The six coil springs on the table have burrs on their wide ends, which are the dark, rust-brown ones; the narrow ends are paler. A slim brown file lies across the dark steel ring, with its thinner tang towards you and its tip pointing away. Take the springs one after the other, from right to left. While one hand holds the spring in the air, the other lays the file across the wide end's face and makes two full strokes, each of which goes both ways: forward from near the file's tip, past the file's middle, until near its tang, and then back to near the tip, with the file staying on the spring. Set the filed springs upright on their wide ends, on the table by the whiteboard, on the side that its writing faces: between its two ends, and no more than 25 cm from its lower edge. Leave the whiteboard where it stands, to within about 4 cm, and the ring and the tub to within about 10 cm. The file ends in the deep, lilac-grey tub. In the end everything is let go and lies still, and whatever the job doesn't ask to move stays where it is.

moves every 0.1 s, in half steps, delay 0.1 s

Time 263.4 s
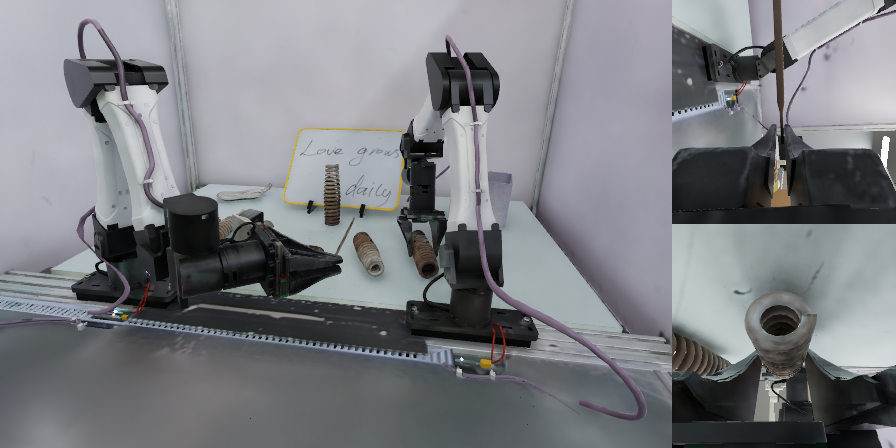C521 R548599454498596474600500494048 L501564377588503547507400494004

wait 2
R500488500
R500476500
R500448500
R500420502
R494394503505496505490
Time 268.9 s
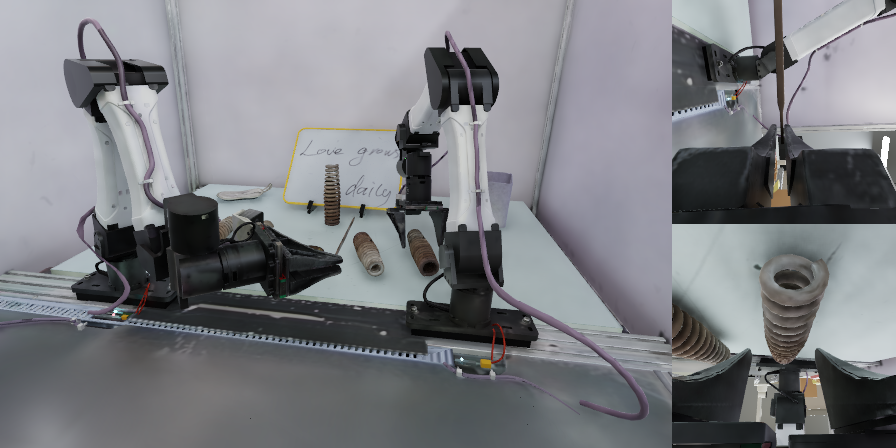C521 R547594454500596473600501504073 L501564377588503547507400494004

R505534505
R505534503
R505528503
R505522503
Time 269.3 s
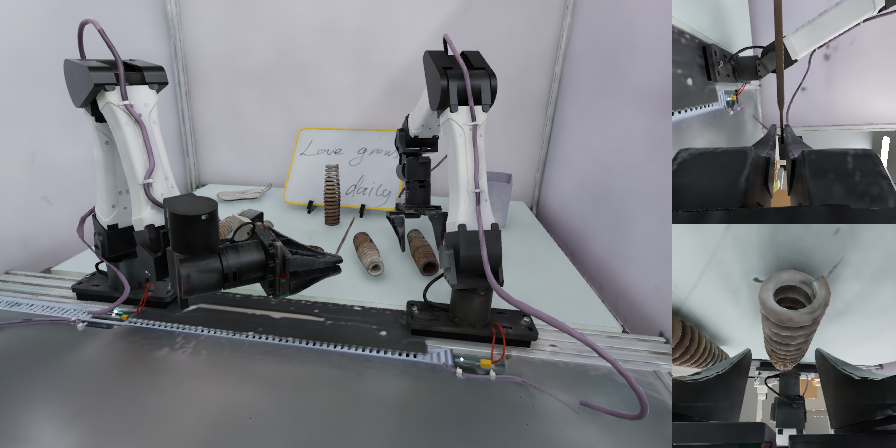C521 R547596455500596473600501504073 L501564377588503547507400494004

R505518503
R504516501
R504514501
R504514501
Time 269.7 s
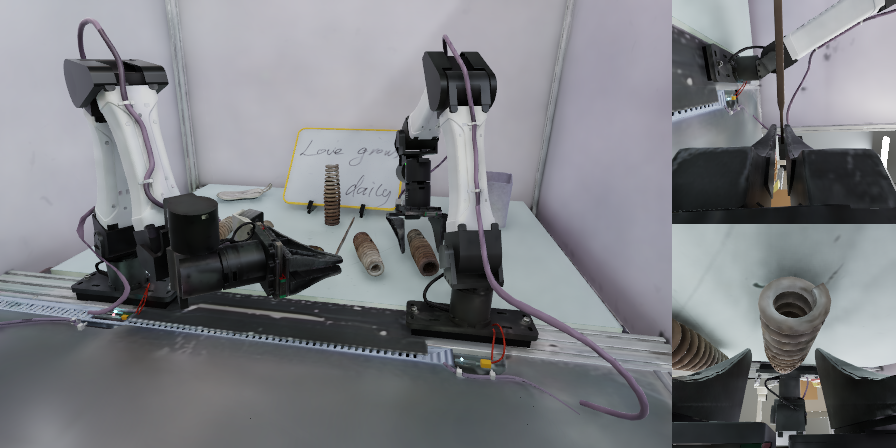C521 R547597455500596473600501504073 L501564377588503547507400494004

R506512501
R504510501
R502504500
hold
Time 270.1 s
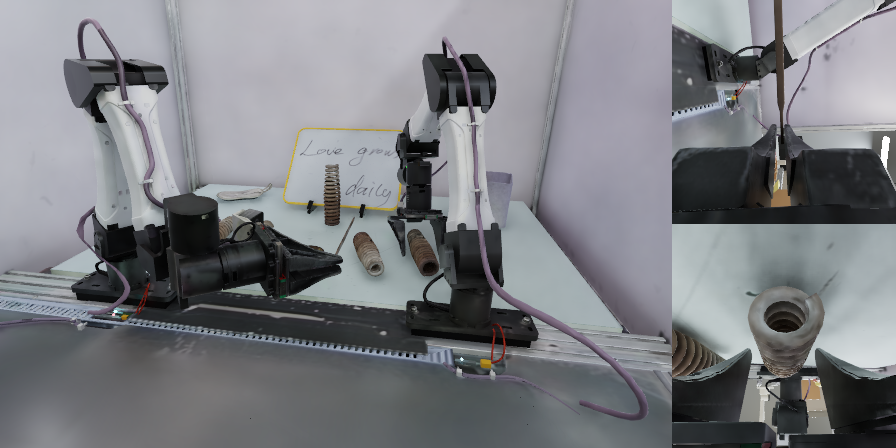C521 R548599455500596473600500501073 L501564377588503547507400494004

hold
hold
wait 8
R500498500500498500460
R500498500500498500460
